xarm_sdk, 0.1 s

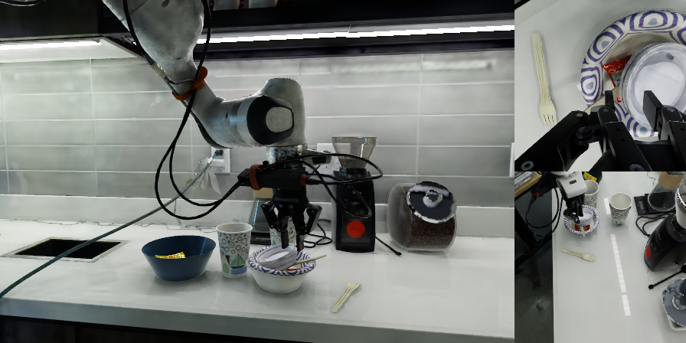R 639 102 100, 9 0 -100, -39 92 -3, 34. Camera 213 -422 324, 54 84 -10, 84 -54 0
arm.set_servo_cartesian([638.6, 102.0, 99.9, -178.0, 4.9, -157.0])
arm.set_gripper_position(325)

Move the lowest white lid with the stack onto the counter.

arm.set_servo_cartesian([633.4, 99.1, 90.7, -178.6, 5.1, -157.3])
arm.set_gripper_position(327)
